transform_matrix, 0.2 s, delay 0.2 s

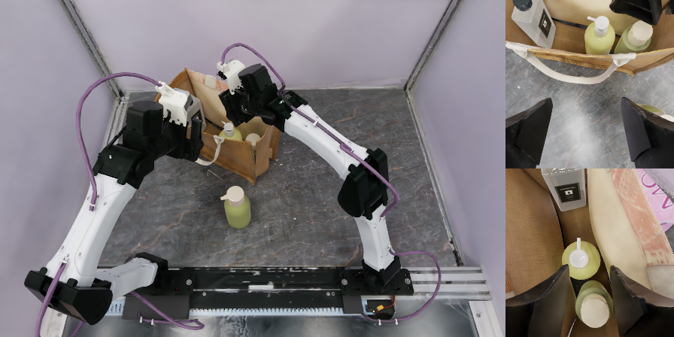R 442 85 252, 60 57 -55, 69 -72 0, 43. L 301 200 311, 77 -30 -56, -37 -93 0, 75. Camera -171 18 979, 50 2 -87, 0 -100 -2
right matrix: 0.399 0.690 0.604 0.442 0.385 -0.724 0.572 0.085 0.832 0.004 -0.555 0.252; gripper: 0.043
left matrix: 0.522 -0.368 0.770 0.301 -0.210 -0.930 -0.302 0.200 0.827 -0.004 -0.562 0.311; gripper: 0.075

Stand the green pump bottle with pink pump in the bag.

right matrix: 0.430 0.637 0.639 0.417 0.343 -0.770 0.537 0.024 0.835 -0.012 -0.550 0.303
left matrix: 0.460 -0.581 0.671 0.270 -0.330 -0.814 -0.479 0.141 0.825 -0.001 -0.566 0.292; gripper: 0.076
